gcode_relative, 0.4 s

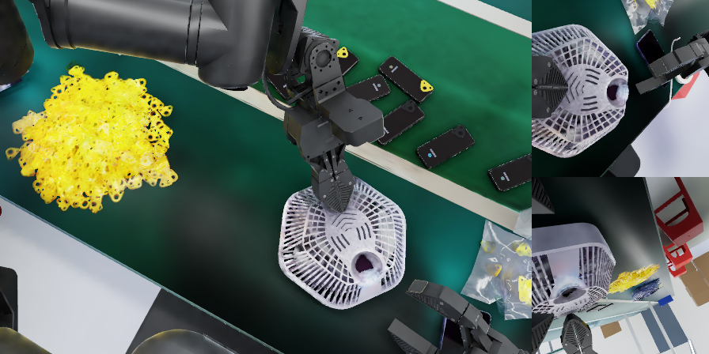R 243 -157 84, 15 93 -33, 49 22 84, 108. L 336 -13 131, -36 -51 -78, -82 58 0, 0. Camera 165 24 751, 24 12 -96, 46 -89 0

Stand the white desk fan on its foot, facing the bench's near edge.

T1 G91 G1 X6.2 Y0.0 Z1.0 A0.7 B-3.9 C5.1 S107.8
T2 G91 G1 X4.8 Y5.2 Z-2.5
